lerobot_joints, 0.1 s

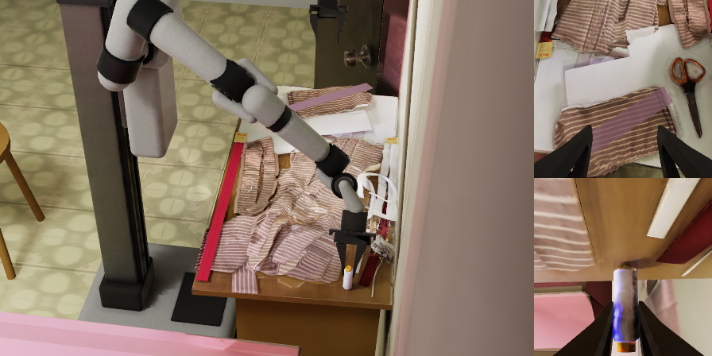R joints -68 12 -112 -29 4 27 -57, 567 -402 43, -1 -65 -76, 100 -2 0, 19. L joints -72 77 -80 -86 41 -14 -68, 444 296 203, 5 -64 -77, -100 -9 0, 51. Torso joints 579. Base. Camera 589 -1774 1453, -11 76 -64, 99 15 0
{"right_j1.pos": -68.1, "right_j2.pos": 12.0, "right_j3.pos": -112.5, "right_j4.pos": -29.3, "right_j5.pos": 4.3, "right_j6.pos": 26.5, "right_j7.pos": -56.9, "right_grip.pos": 21, "left_j1.pos": -72.1, "left_j2.pos": 76.9, "left_j3.pos": -79.6, "left_j4.pos": -85.9, "left_j5.pos": 41.2, "left_j6.pos": -14.0, "left_j7.pos": -68.0, "left_grip.pos": 57, "t1.pos": 579.5, "forward.pos": 0.0, "left.pos": 0.0, "turn_left.pos": 0.0}

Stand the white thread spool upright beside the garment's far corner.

{"right_j1.pos": -68.1, "right_j2.pos": 12.0, "right_j3.pos": -112.5, "right_j4.pos": -29.3, "right_j5.pos": 4.2, "right_j6.pos": 26.5, "right_j7.pos": -56.9, "right_grip.pos": 48, "left_j1.pos": -72.1, "left_j2.pos": 76.9, "left_j3.pos": -79.6, "left_j4.pos": -85.9, "left_j5.pos": 41.2, "left_j6.pos": -14.0, "left_j7.pos": -68.0, "left_grip.pos": 58, "t1.pos": 579.5, "forward.pos": 0.0, "left.pos": 0.0, "turn_left.pos": 0.0}
